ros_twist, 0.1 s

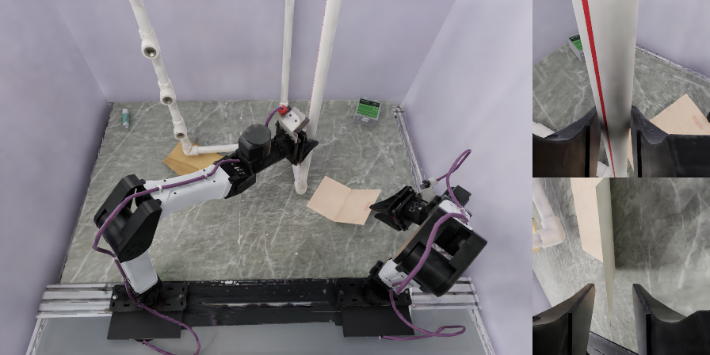R 224 -348 82, 63 43 -64, -39 -54 -75, 34. L 338 -130 280, 56 -83 -3, -83 -56 5, 25. Camera -183 12 944, 52 -3 -85, -2 -100 2

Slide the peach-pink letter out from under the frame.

right_twist: {linear: {x: -0.013, y: -0.006, z: 0.012}, angular: {x: 0.00, y: -0.01, z: 0.02}}
right_gripper: {position: 0.035}
left_twist: {linear: {x: -0.003, y: -0.002, z: -0.012}, angular: {x: 0.00, y: 0.00, z: 0.00}}
left_gripper: {position: 0.000}
